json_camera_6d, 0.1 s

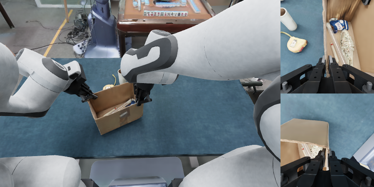R -9 38 740, -24 70 67, 48 69 -55, 5. L -218 11 759, 47 37 80, 40 72 -56, 6. Camera 779, 2 -62 -78
{"right": {"position": [-0.009, 0.038, 0.740], "rotation": [0.846, -0.188, 0.499, 0.476, 0.688, -0.548], "gripper": 0.005}, "left": {"position": [-0.218, 0.011, 0.759], "rotation": [0.787, -0.586, -0.194, 0.399, 0.723, -0.564], "gripper": 0.006}}

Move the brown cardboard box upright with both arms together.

{"right": {"position": [0.015, 0.037, 0.740], "rotation": [0.884, -0.128, 0.451, 0.394, 0.722, -0.568], "gripper": 0.000}, "left": {"position": [-0.191, -0.004, 0.772], "rotation": [0.810, -0.537, -0.234, 0.319, 0.740, -0.592], "gripper": 0.000}}
